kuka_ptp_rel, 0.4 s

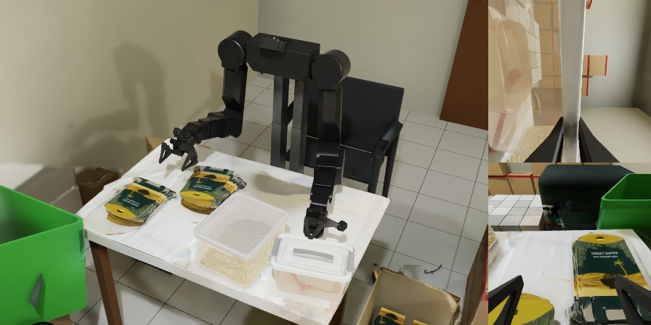R joints 1 6 -2 -113 -5 -1 44, 445 -237 169, 93 -1 -37, -1 -100 1, 99. L joints 9 -7 13 81 95 2 -2, 530 358 122, 98 21 -1, 1 0 100, 15. Camera 1718 748 1263, -73 -39 -56, -47 88 0

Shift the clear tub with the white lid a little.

L: PTP_REL {A1 -2.75, A2 -7.35, A3 1.04, A4 -0.99, A5 7.23, A6 -1.45, A7 -13.78}
L: GRIP(0.0)
